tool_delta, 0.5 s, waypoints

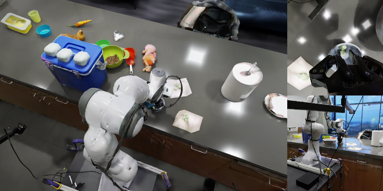R 74 1103 594, 0 100 0, -48 0 88, 33. Camera 1141, 0 86 52, 100 0 0

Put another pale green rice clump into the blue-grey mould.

R499501485499500500501
